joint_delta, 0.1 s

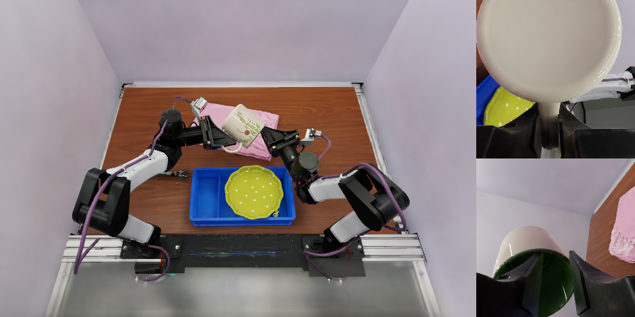R joints 34 86 20 76 11 77, 335 -78 216, 91 38 16, 22 -11 -97, 31. L joints -20 83 44 29 54 -61, 285 33 234, 27 -96 -9, -33 -18 93, 13. Camera -202 13 947, 51 0 -86, 0 -100 0

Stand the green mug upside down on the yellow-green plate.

R430432451456436518499 L444410531255408693487
